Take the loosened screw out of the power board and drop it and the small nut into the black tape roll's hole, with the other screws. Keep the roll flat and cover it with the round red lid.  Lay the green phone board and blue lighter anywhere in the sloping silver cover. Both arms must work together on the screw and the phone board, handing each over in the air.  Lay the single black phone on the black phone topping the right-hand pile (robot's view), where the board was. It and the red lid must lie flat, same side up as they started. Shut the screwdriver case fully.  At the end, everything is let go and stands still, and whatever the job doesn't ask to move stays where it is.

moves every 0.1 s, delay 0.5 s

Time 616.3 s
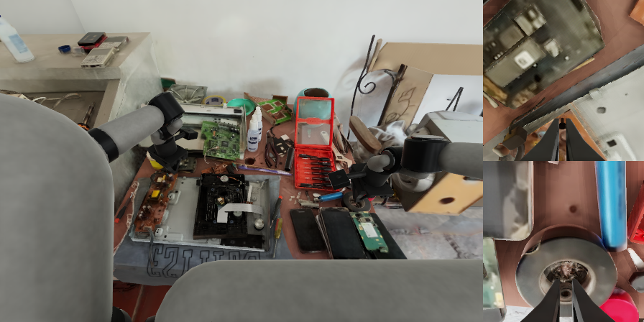C545 R586631337500600501493499600008e619532268 L450631361500600501582500443005e432556289

L498501499
L498501499
L498501499
L498501499
L498501499
L498501499
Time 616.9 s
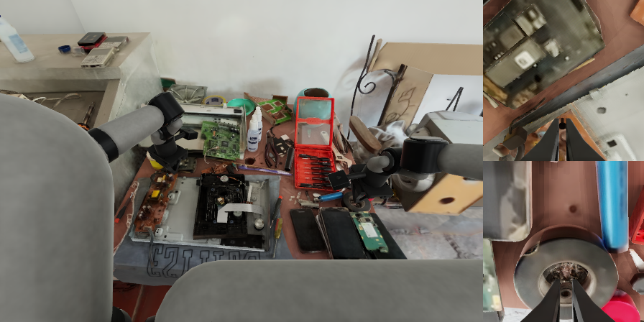C545 R586631337500600501493499600008e618532268 L450631361500600501582500443005e432556289

R498500498 L498501499
R497501496 L498501499
R497500497 L498501499
R498498500 L498501499
R498498501500500500514 L498501499
R498498501500500500512 L498501499
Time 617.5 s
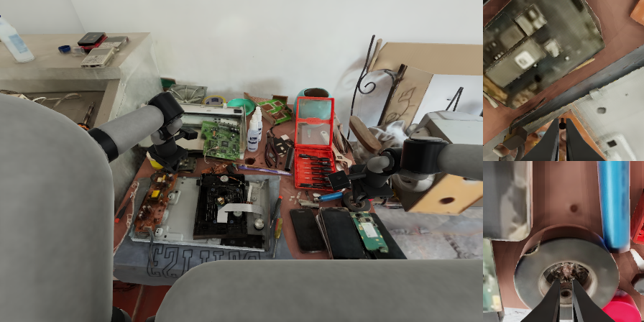C545 R586632337500600501493499600008e618532268 L450631361500600501582500443005e432556289

R499498501500501500508 L498501499
R498499500 L498501499
R498499500 L498501499
R498499500 L498501499
L498493499
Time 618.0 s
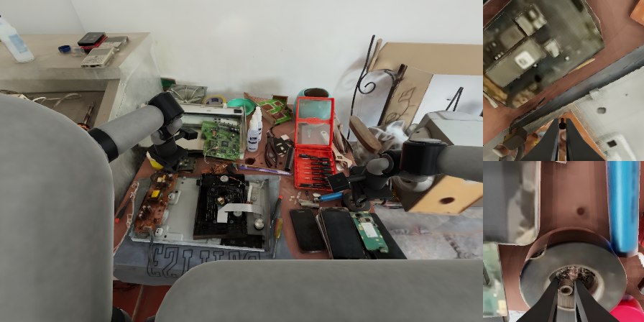C545 R586632336500600500492500600015e618533268 L450631361500600501582500443005e432556289

L498486499
L499472500
L501461502
R500488500 L520457497507505490500e480480485
R499476500 L535460487512510481500e467493468
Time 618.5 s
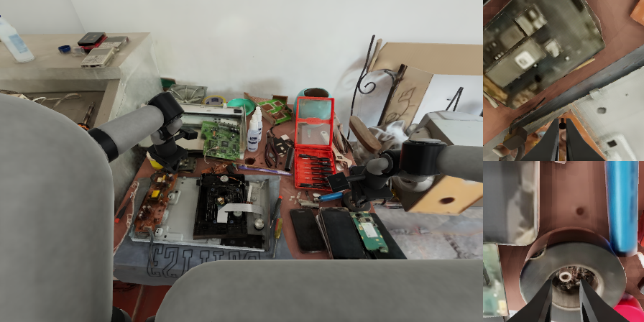C545 R586632336501600500493500600019e618533268 L450631361500600501582500443005e432555289

R490463498500500507500 L541473474515513475500
R485459497500500514500 L544485465516514472500
R470465494500500526500 L551493458515516470500
R460473491499501535500 L551494457515516469500
R456479488498501539500 L550491459515516470500e480468462
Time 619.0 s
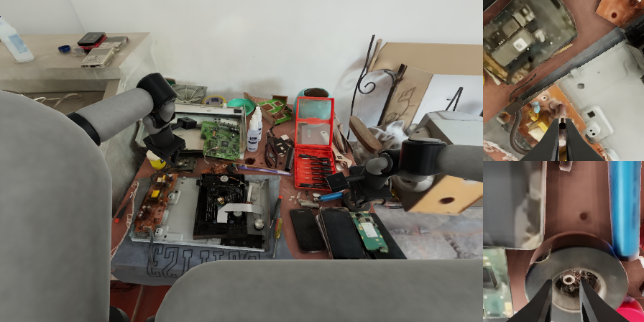C545 R585630335500600499492501600019e619531268 L454617359510599505580495440005e427550284

R457483486497502539500 L551491459515516470500e487461478
R459483488498503539500 L549488460515516471500
R457482489498502539500 L550485462516516470500
R457483489497502539500 L553484463516516469500
R455483488497501539500 L553481466516515468500
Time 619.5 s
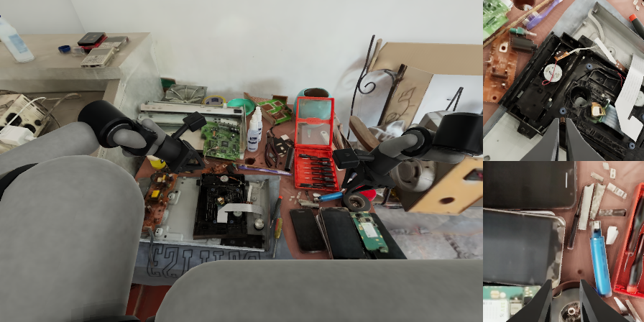C545 R570614332464593497491500600019e620523261 L477607346558578525556483419005e412553260

R456484488497501537505 L542481475513511473500e520563484
R460486488497500535505 L530483486510507480500e520543493
R469493492497500522500 L514486497507504491500
R477499496498501510500 L506488503504501496500
R482499501 L501493503
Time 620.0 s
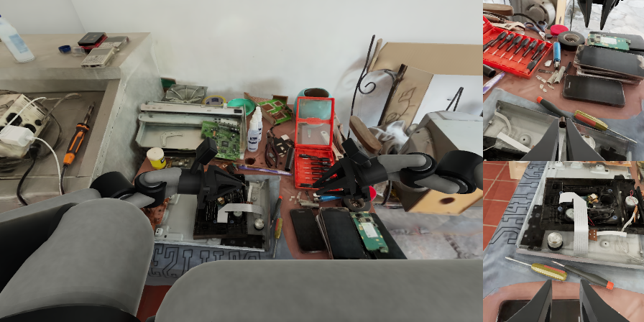C545 R543601324409540494493498600019e621532262 L506601325596524515518492402005e410555250

R482500500 L501494503
R480500498 L501494503e498492508
R482501498 L501494502e497491509
R490502498 L499495503
R496501499 L499497503
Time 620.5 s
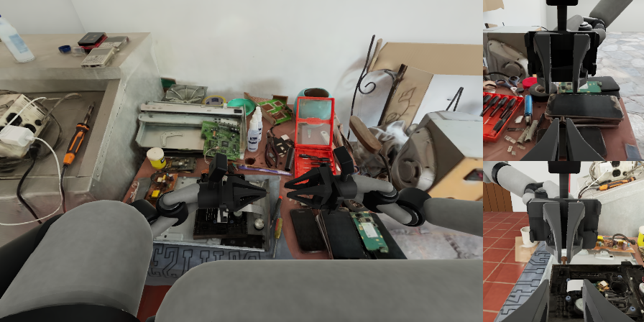C545 R527596320400501493493500600023e620548265 L516597318600501507507499400005e416573245

hold
R500502499
hold
hold
hold
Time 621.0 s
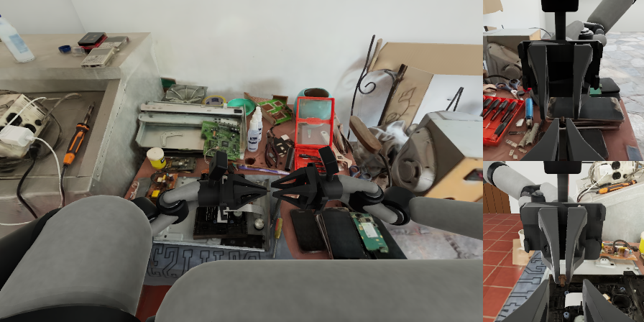C545 R519596320400500494494500600023e618552267 L517596319600501506506501400005e416572247

hold
hold
R497499500500500499495
R495498500500500499495
R494497499500499500493
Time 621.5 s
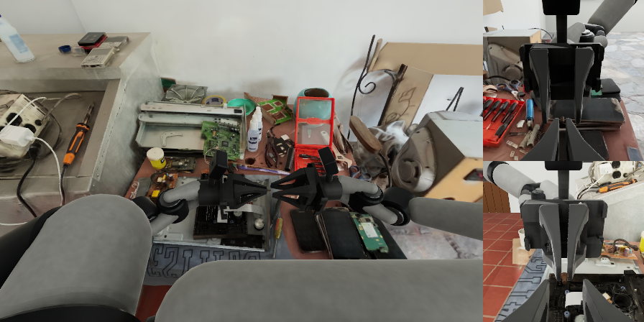C545 R519596320400500494494500600023e618552267 L517596319600500507507501400005e416571248

R495498500
R497499500
hold
R499499500501500500495
R499499500500500500495
R500499500500500501495
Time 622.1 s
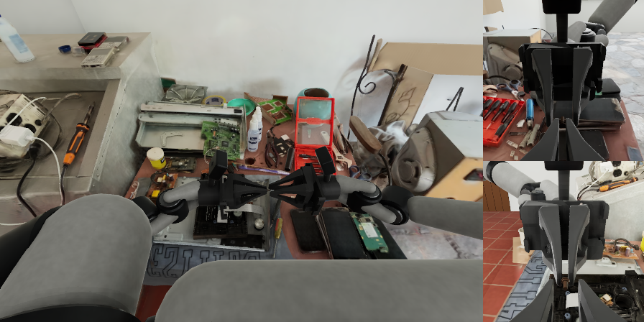C545 R518596320400501494494500600016e618552267 L517596319600500507507501400005e416571248

R500499500500500501495
R500500501500500500495
hold
hold
hold
